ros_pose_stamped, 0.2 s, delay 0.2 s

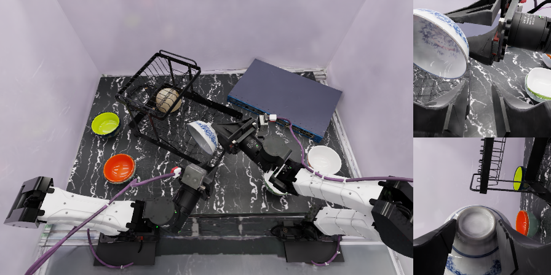R 254 6 259, 76 65 2, 7 -6 -100, 49. L 133 28 256, 86 -51 6, -51 -86 3, 30. Camera -126 25 850, 51 2 -86, 0 -100 -2
right_pose: {position: {x: 0.2543, y: 0.0056, z: 0.2590}, orientation: {x: -0.649, y: 0.266, z: -0.328, w: 0.633}}
right_gripper: {position: 0.0492}
left_pose: {position: {x: 0.1330, y: 0.0283, z: 0.2559}, orientation: {x: 0.664, y: -0.171, z: 0.699, w: 0.202}}
left_gripper: {position: 0.0297}

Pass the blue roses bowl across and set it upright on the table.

right_pose: {position: {x: 0.2544, y: 0.0057, z: 0.2585}, orientation: {x: -0.650, y: 0.265, z: -0.330, w: 0.632}}
right_gripper: {position: 0.0312}
left_pose: {position: {x: 0.1434, y: 0.0296, z: 0.2547}, orientation: {x: 0.659, y: -0.171, z: 0.704, w: 0.202}}
left_gripper: {position: 0.0302}
